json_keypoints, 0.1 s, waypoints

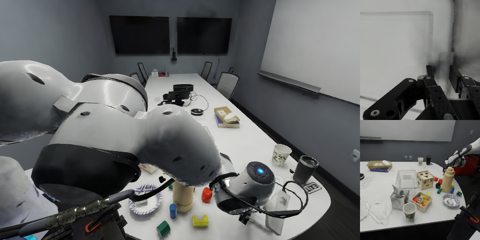R 613 -411 23, 30 3 -95, -95 -10 -30, 29. Camera 158 -478 657, 61 64 -46, 72 -69 0
{"arm": {"points": [577.5, -415.5, 137.3, 636.2, -409.0, 30.0, 589.7, -414.0, 15.5]}}

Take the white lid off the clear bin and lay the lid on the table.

{"arm": {"points": [575.8, -414.6, 138.4, 642.5, -406.9, 33.6, 579.5, -413.8, 13.9]}}
